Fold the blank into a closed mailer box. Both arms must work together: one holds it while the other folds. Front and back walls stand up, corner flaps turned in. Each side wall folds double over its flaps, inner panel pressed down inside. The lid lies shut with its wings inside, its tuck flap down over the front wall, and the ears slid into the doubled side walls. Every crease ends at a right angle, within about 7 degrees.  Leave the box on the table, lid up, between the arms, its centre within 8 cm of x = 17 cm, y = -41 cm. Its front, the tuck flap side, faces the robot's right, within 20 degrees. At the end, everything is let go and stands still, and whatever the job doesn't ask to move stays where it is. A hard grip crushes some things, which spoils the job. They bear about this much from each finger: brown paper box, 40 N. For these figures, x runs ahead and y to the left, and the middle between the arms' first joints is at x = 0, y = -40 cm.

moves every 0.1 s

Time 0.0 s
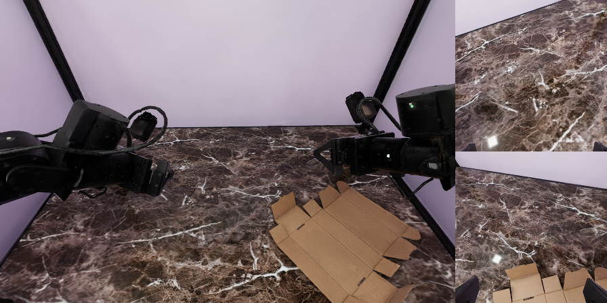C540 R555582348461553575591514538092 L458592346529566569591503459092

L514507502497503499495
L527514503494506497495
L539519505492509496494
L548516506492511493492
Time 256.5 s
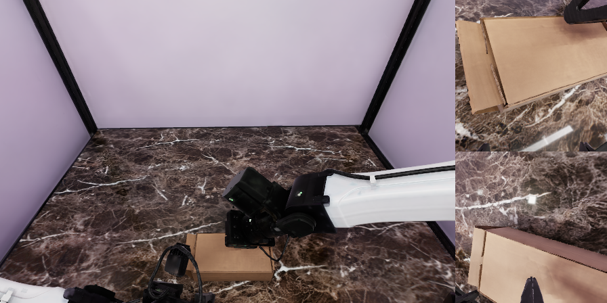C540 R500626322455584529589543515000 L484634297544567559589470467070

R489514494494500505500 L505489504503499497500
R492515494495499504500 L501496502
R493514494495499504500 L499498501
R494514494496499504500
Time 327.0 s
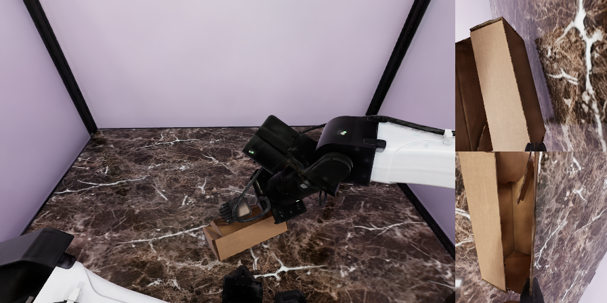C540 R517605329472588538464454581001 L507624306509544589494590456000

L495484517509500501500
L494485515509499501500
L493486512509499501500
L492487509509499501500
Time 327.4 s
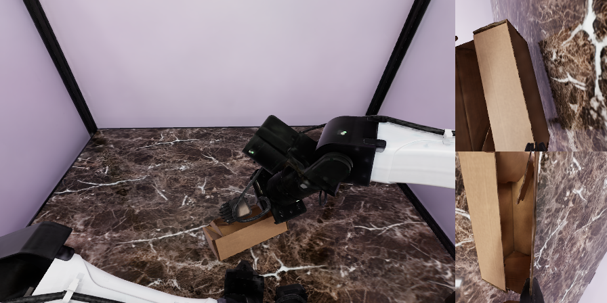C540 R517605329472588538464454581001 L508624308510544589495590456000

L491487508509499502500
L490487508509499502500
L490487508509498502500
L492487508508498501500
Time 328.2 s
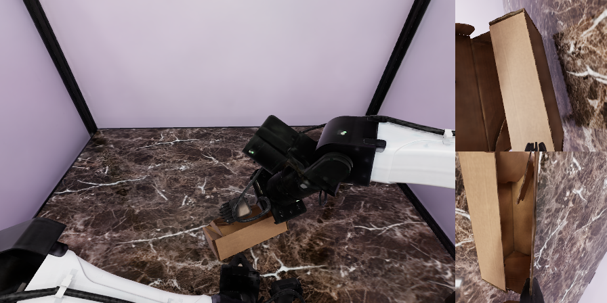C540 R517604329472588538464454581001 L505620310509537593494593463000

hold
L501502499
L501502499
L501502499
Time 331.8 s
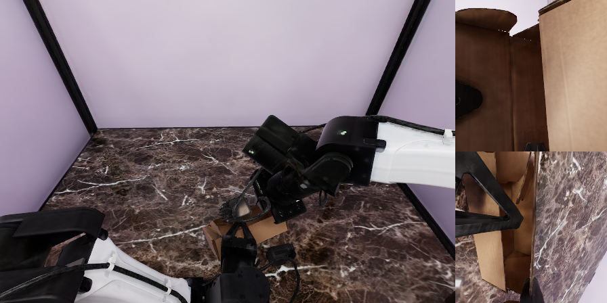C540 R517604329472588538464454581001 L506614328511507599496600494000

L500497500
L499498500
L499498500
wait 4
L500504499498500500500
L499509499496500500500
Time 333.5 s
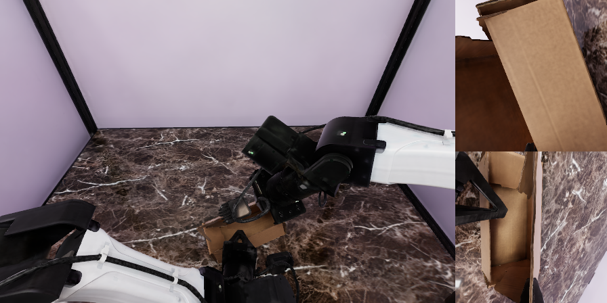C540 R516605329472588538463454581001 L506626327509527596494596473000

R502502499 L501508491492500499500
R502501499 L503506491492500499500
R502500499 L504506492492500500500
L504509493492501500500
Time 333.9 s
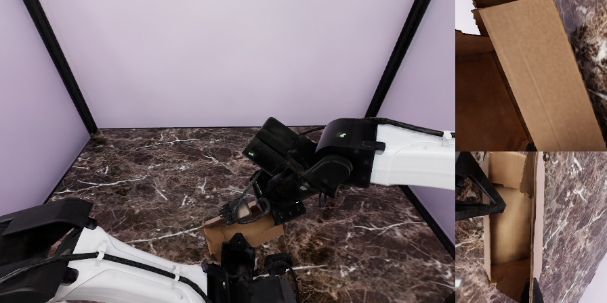C540 R517605329472588538463454581001 L505627326508533594495594468000

L504508493493501501500
L504508494495501501500
L503507494496502501500
L503507494497502501500
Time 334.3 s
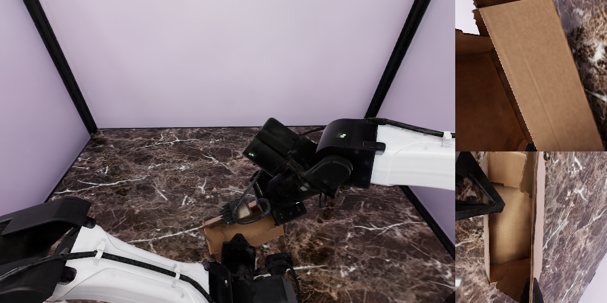C540 R517605329473588538463454581001 L506627326507535593496594466000

L503507495497502501500
L503507495497502501500
L503507495497502501500
L503506495497501502500
L502506495498501502500
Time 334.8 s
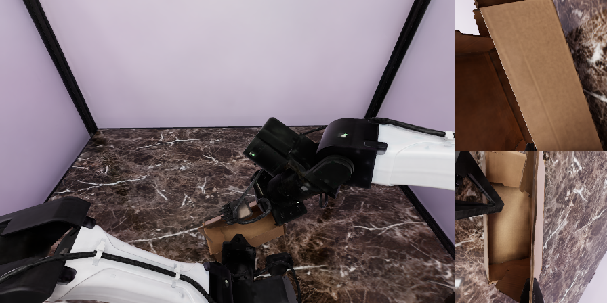C540 R517605329472588538463453581001 L506627325508536593495593464000

L502506496
L501505498
L500505500
L500505502
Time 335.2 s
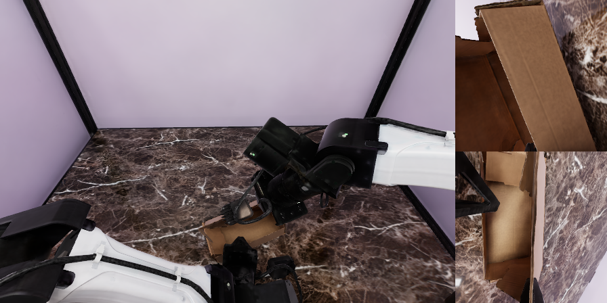C540 R517605329473588538463454581001 L506628324508537593495593464000

L499504502
R498500500 L499503502
R497500501 L498503502
R497500501 L498503501
R497500500 L499503500
R497500500 L499502500
R497500500 L499502500
R497500500 L499503500
R497500500 L499502500
R497500500 L499502500
R497500500 L499502500
R497500500 L499502500
R497500500 L499502500
R497500500 L499502500
R498500500 L499502500
R498500500 L499502500
R498500500 L499502500
R499500502499500503500 L499502501498500502500
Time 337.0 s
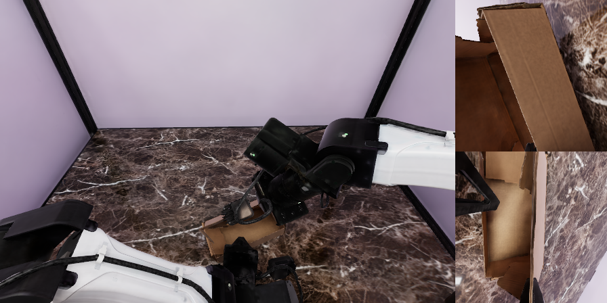C540 R518605329474588539463454581001 L507628324508536593495593464000

R501500503498500504500 L500501501497500503500
R504502503496501506500 L501501499495501505500
R506502500494500507500 L501502498494502507500
R508502496494501508500 L502502496493503507500
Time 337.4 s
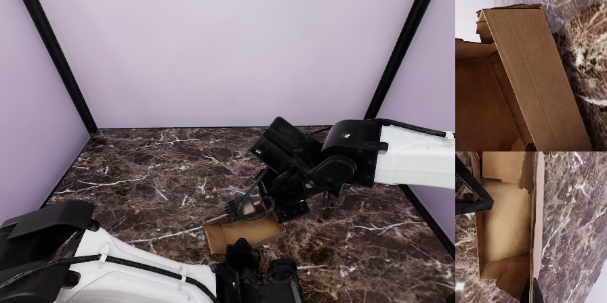C540 R519607330471588537467455583001 L508629323508540591490592461000

R509503494493502509500 L502502495493503508500
R510503491494503508500 L502501493493504508500
R511504490493504508500 L502500492494505508500
R511504490494505507500 L502499490495505507500
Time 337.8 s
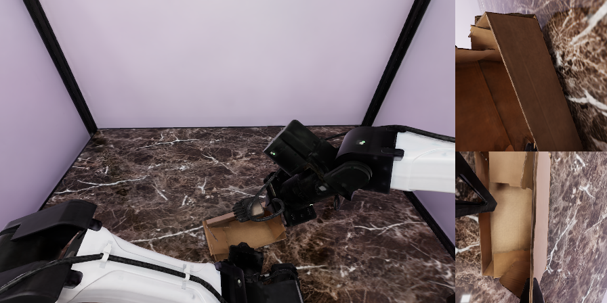C540 R521609328464587533472457586001 L508632322507547588483587454000

R512504490495505506500 L503497490496505506500
R511502494496505503500 L504492493499504504500
R511500494498505501500 L505487493501504501500
R510500494499506500500 L505484494503504500500
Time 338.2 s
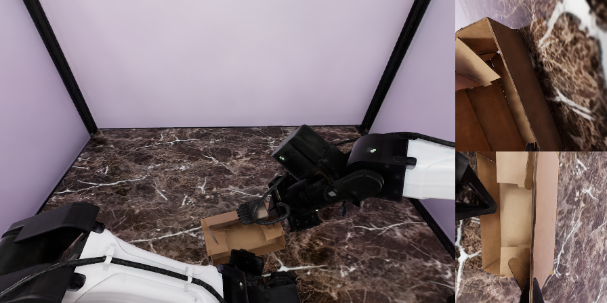C540 R522610326460586531476458587001 L508635320508553585476583450000

R510500493499506499500 L505483494504504499500
R511500493499506498500 L505483492504504498500
R511500494500506498500 L504483492504504498500
R512502495500506497500 L504483493504503497500
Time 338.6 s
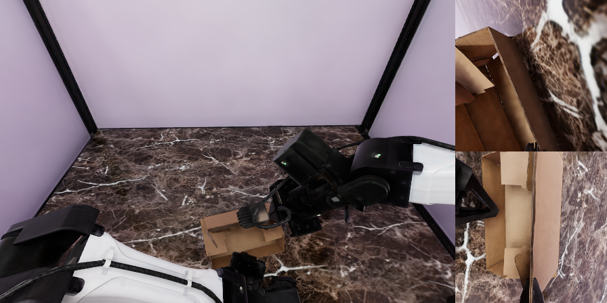C540 R522610323459586530478458588001 L509636318509553584473583450000

R513502496500506497500 L503483495504502497500
R512502500501505497500 L503483496504502496500
R512503501501505497500 L502483498505501496500
R512503502501504497500 L502483498505501496500
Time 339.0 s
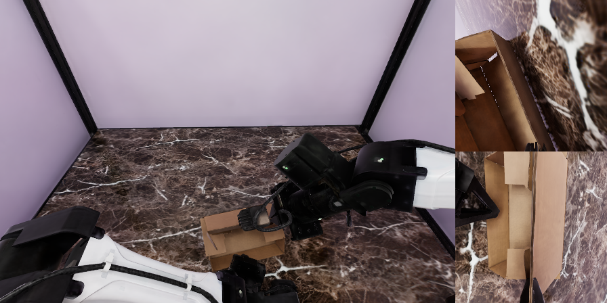C540 R522610322459586531480459589001 L509637317510554584473582450000

R512503502501504496500 L502482499505501496500
R512502502501503496500 L503481500505500496500
R512502502501503495500 L503480502506500496500
R513502501501503495500 L503479502506500496500
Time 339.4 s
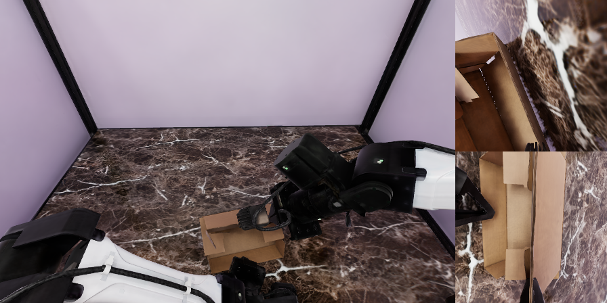C540 R522610322458585531481458589001 L509637316511555583472582450000

R513503501501503495500 L502479503506500496500
R513503501500503495500 L502479503506499496500
R512503500500502495500 L501479503505499496500
R510503500500501496500 L501479503505499496500
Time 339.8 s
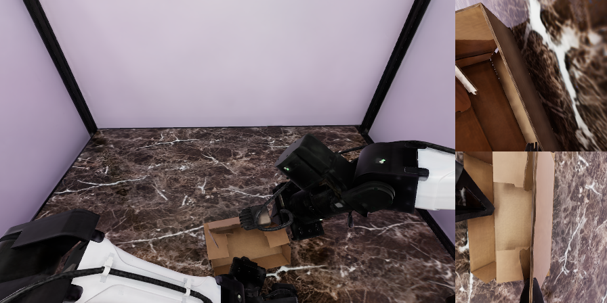C540 R523610322461586532482459589001 L509636316512553584472583452000

R507502500500501497500 L501482503504499496500
R504501500 L500488503503499497500
R502501500 L500497501
L499503500
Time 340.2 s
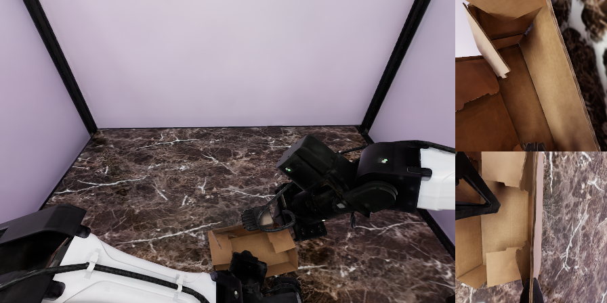C540 R525610322462587532482459589001 L510631317513549586476586455000

L499505500
L499505500
L499505499
L499505500
L499505499
L499505499
L499504499
L499504500
L500504492494499497500
L501504485489497493500
L500507480485497491500
L502509476483498491500
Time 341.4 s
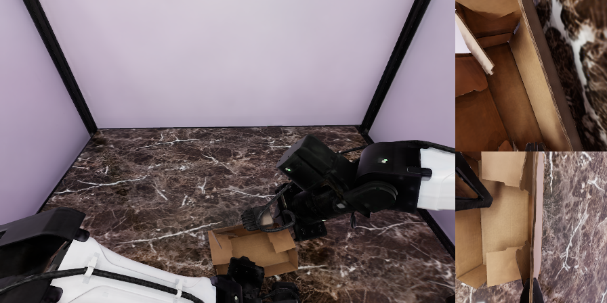C540 R525610322463587532482459589001 L509634314513554583478583449000

L504506482486499491500
L504503488490499493500
L504501494493499494500
L503501496495499495500
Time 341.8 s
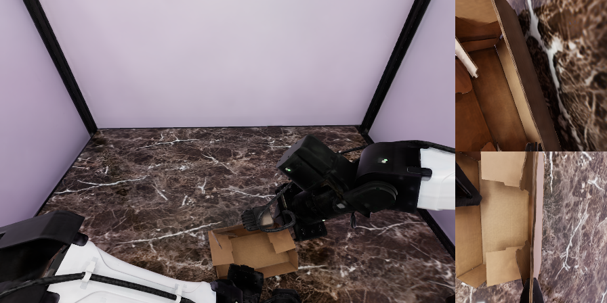C540 R525610322463587532482459589001 L509636311514559579481580444000

R499498503498500500500 L503500496495499496500
R498497506496500499500 L503499497496499496500
R497494510492499499500 L503499497496499496500
R494490514489499499500 L503498497496499496500
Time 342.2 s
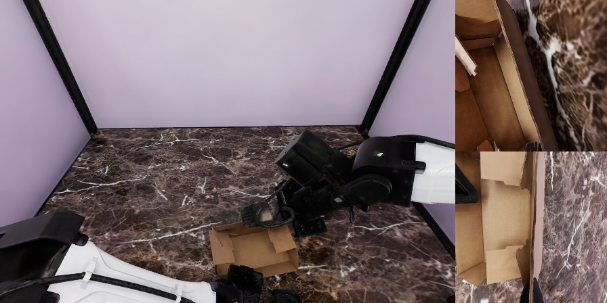C540 R525610324465589530483463591001 L509637311514560579482580443000

R493489514487498499500 L503498497496500496500
R493490510488497499500 L503498498497500497500
R493492504489495500500 L502497499498500497500
R494493501490495501500 L502496500
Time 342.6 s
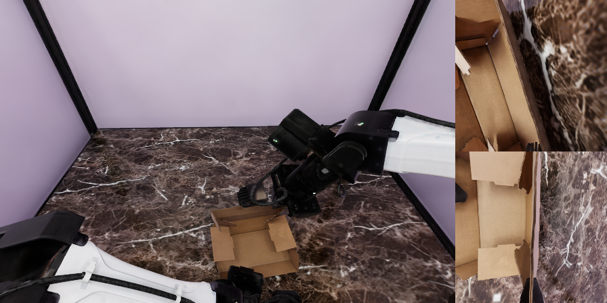C540 R525608329468592522484472595001 L509637310515562577483579441000

R494494502491495501500 L502495500
R492493504492495501500 L501495501
R492493502493495502500 L501496501
R492494501494495502500 L500498501
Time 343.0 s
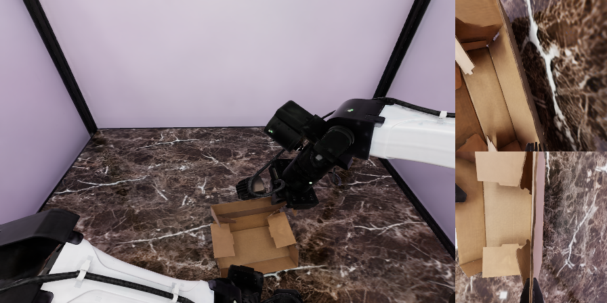C540 R525608331470594516484478596001 L510636310516562577485578440000

R493494500494495503500
R492494500496496503500
R492495499497496503500
R492495498498496503500
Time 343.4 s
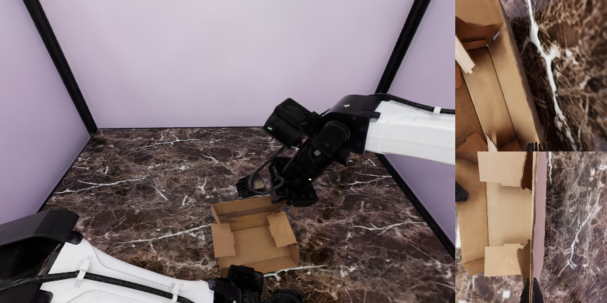C540 R525608332470595513483481597001 L510636310516562577485579440000

R492494498498496504500
R491494498498496504500
R492495499499496503500
R495497500499498502500
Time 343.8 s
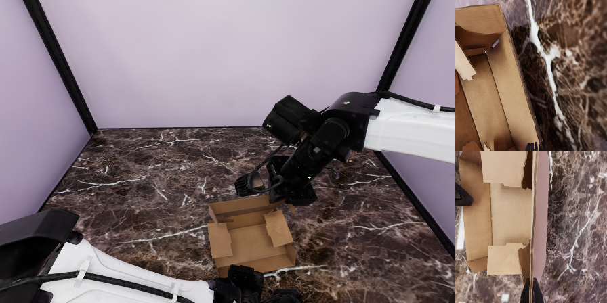C540 R523606331468594511481482596001 L510636310516562577485579440000

R497499500
hold
hold
hold
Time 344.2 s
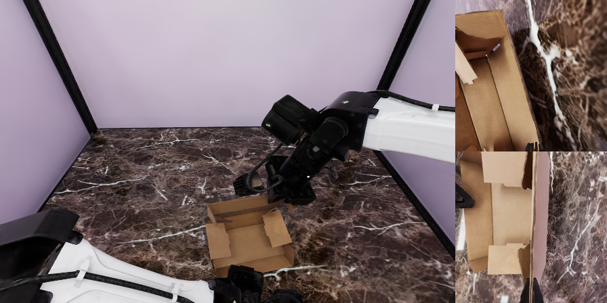C540 R523606331467594510480483596001 L510636310516562577485579440000

hold
R500502502 L499494509496499502500
R500505504 L498488517492499503500
R500506504 L498488525487499504500
R500506504 L501487529484500503500
R499505503 L504489522485501501500
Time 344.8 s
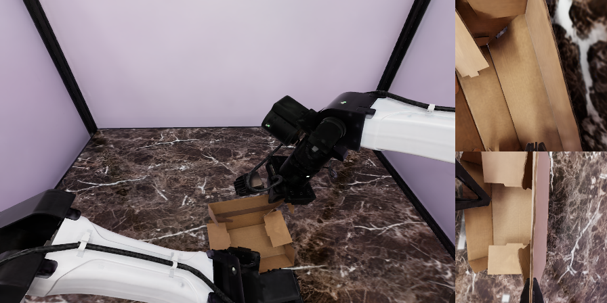C540 R523607332468594510481483597001 L508635318511569572486573433000

R498505502 L505497514486503502500
R498505502 L506502507487505503500
R498506502 L507504506488504502500
R499506502 L507504507489504502500
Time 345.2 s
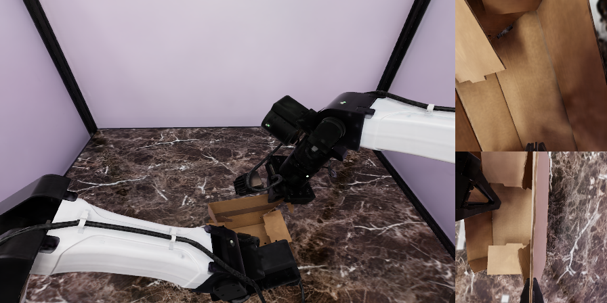C540 R523607332467594510481483597001 L508635322511575565484566426000

R499506502 L505505506491503502500
R499506502 L505508503493503502500
R499506501 L505511500494503502500
R499506500 L505513499495503502500
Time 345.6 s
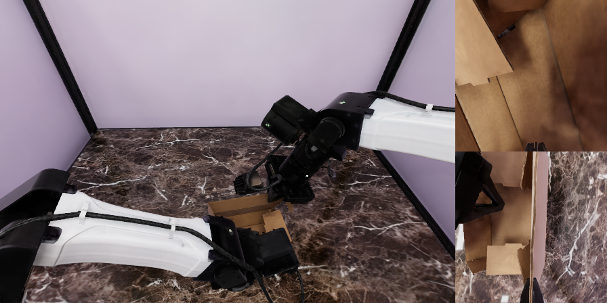C540 R523607333467594511481482597001 L508635323511578561484562424000

R499505500 L505515501496502502500
R500505500 L504514501497502502500
R500505499 L504514501497502502500
R501504499 L504512501497502501500
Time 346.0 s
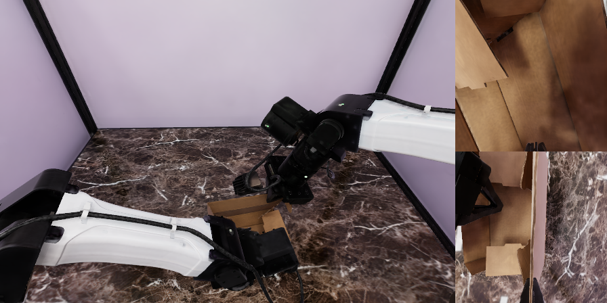C540 R522608333467594511481482596001 L508636323511578561483562423000

R501503499 L504512501497501501500
R501502499 L504512500497501502500
L503512500497501502500
L503510500497501502500
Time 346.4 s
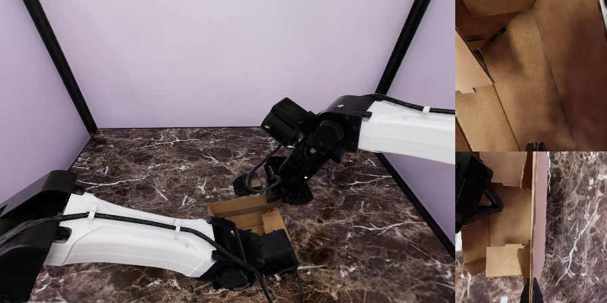C540 R522608333467594511481482596001 L508638323510579560482561423000

L504504500
L505498501
L503496500
hold
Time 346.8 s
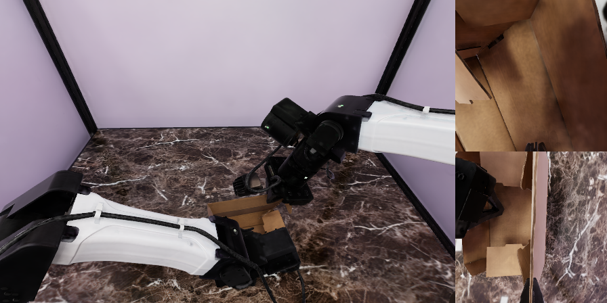C540 R522609333467594511481482596001 L510639324511580559482560422000

L498500500
L498500500
L498500500
hold
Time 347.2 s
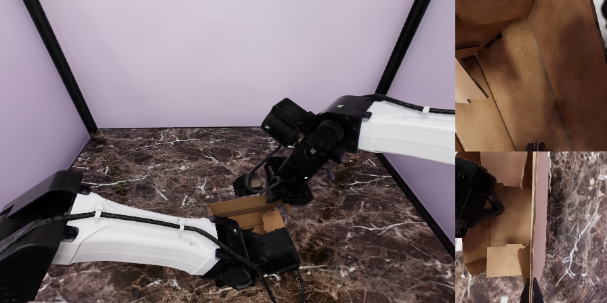C540 R522609333467594511481482597001 L509639324511580558481559422000

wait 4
L500504501
L501508501
L501510501
L501512501
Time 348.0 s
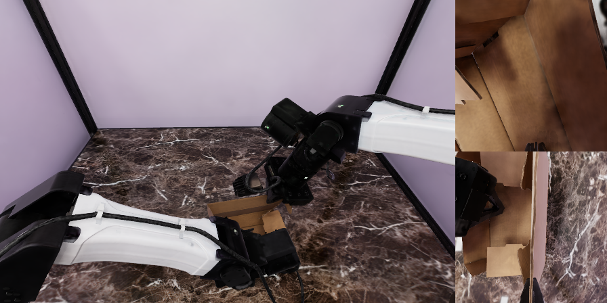C540 R522609333467594511481482597001 L509640324510581558481559422000

L501512501
L501512501
L500510501
L499510501
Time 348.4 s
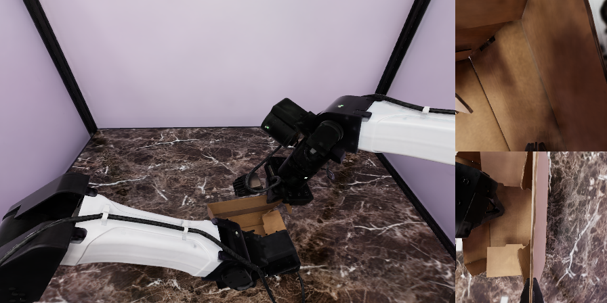C540 R522609333467594511481482597001 L510641324511580558481559422000

R499499505 L498509501
R498498511498500499500 L497508500
R496496520496500499500 L497509500
R495492529495500500500 L497509499
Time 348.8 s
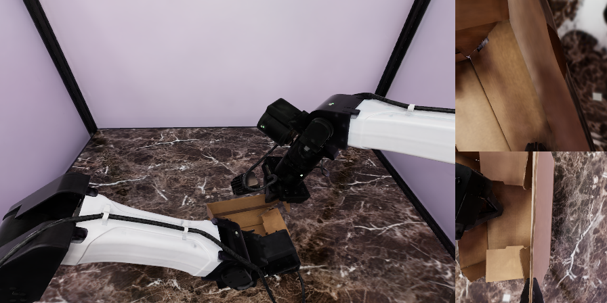C540 R522610336469595508480486597001 L510641324511580559482560422000

R494491533495500501500 L497508500
R495493531495499500500 L497507500
R497494520496499500500 L497505500
R497495515495499500500 L498502500
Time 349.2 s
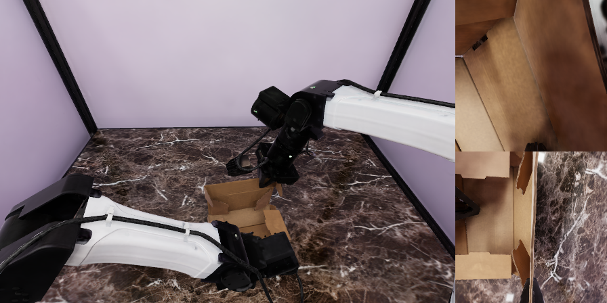C540 R520610346469595504481490598001 L510643324511580559482560422000

R498495511495499500500
R498494513495499500500 L498501499
R498494510497499501500 L498501499
R499494507 L498501499
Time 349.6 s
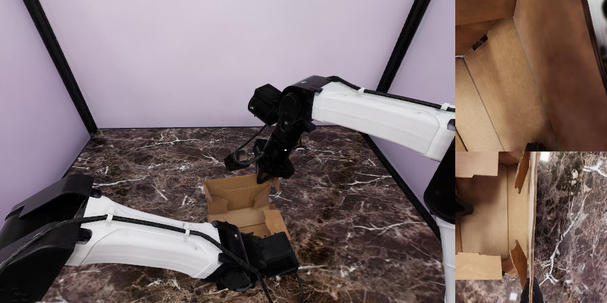C540 R519612350471596500481494598001 L510643324511580559482560422000

R499493505 L498501499
R499494507498499501500 L498501499
R498494510 L498501499
R498494509 L498501499
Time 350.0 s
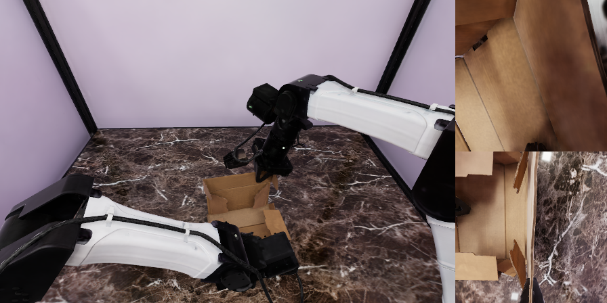C540 R519612352471596498481496598001 L510643324511580559482560422000

R499494507 L498501499
R499493505
R499493504
R499492504
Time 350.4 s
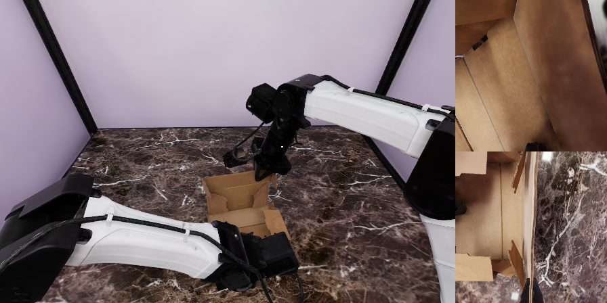C540 R518613354471596498481496598001 L510643324511580559482560422000

R500492502 L498501499
R500492501
R500492501 L498501499
R500491501
R500492501 L498501499
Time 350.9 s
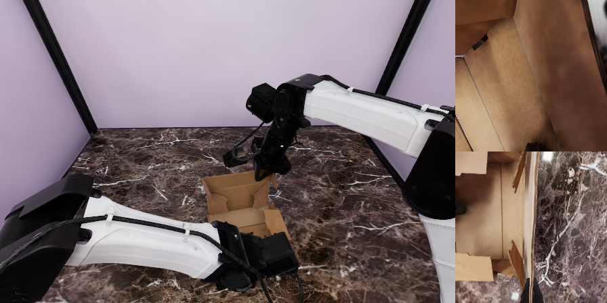C540 R518613354471596497481497598001 L510643324511580559482560422000

R499492502 L498501499
R499494503 L498501499
R499495502 L498501498
R498497502 L498501498
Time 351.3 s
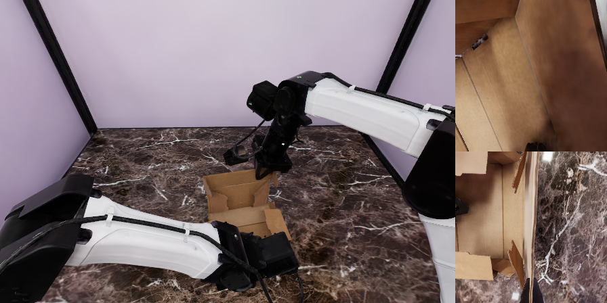C540 R519612354471596497481497598001 L510643324512579560482561423000

R498498501 L498501498
R498498501 L498501498
R498498501
R498498501
R498498501
R498498501
R498498501
R498498501
R499498501
R499498501
R499498501
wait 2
L500503500
L500505502
L500506502
L500507501
L500508501
L500509501
